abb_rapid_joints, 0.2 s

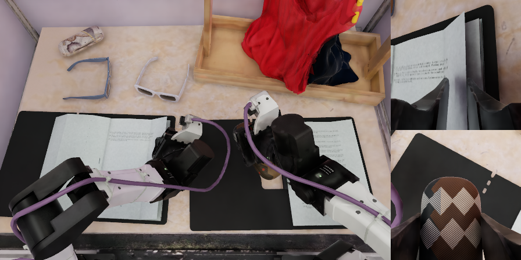R joints 31 66 39 -8 1 0, 296 -131 147, 71 41 -57, 50 -86 0, 61. L joints -53 109 51 7 -57 -8, 333 101 44, 87 24 -43, -5 -83 -56, 19. Camera 3 -17 841, 41 3 -91, 1 -100 -3
T_ROB_R: MoveAbsJ [31.1,66.5,39.3,-7.5,0.9,-0.2], vmax, fine, tool0;
T_ROB_R: g_MoveTo 60.8;
T_ROB_L: MoveAbsJ [-52.7,109.4,50.9,6.8,-56.9,-8.1], vmax, fine, tool0;
T_ROB_L: g_MoveTo 19.2;

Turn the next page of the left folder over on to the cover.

T_ROB_R: g_MoveTo 20.1;
T_ROB_L: MoveAbsJ [-48.9,111.9,62.5,-18.3,-54.3,-16.7], vmax, fine, tool0;
T_ROB_L: g_MoveTo 18.5;
